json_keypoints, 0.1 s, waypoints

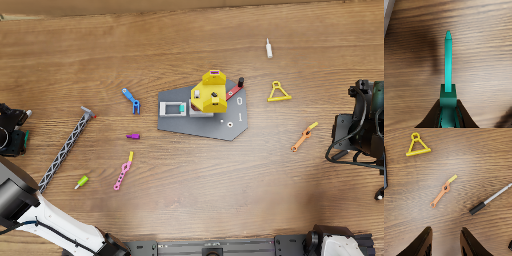R 248 -282 238, 45 -5 -89, -13 -99 -1, 26. L 287 533 47, 0 0 -100, -13 -99 0, 12. Camera 34 27 900, 33 2 -94, -4 -100 -4
{"right": {"points": [194.2, -276.0, 344.9, 250.7, -259.4, 237.9, 244.7, -304.9, 237.5]}, "left": {"points": [286.3, 533.1, 167.0, 284.5, 517.7, 47.0, 288.6, 549.0, 47.1]}}

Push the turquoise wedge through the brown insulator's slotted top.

{"right": {"points": [195.0, -275.7, 345.6, 251.1, -258.8, 238.4, 245.4, -303.9, 238.0]}, "left": {"points": [284.6, 491.9, 205.5, 284.3, 482.8, 85.5, 287.2, 502.6, 85.6]}}
